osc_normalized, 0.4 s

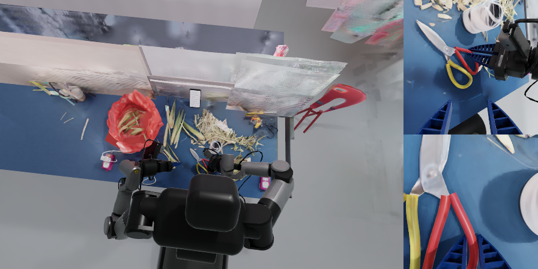R 299 -40 15, 23 29 -93, 79 -62 0, 11. L 239 152 189, 30 -71 -64, -8 -69 72, 36. Camera 62 13 1364, 30 2 -96, 11 -99 2

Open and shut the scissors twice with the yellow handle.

[-0.046, 0.011, 0.230, 0.268, 0.140, -0.310, 1.00, -0.020, -0.041, -0.003, -0.038, 0.040, -0.004, 0.30]
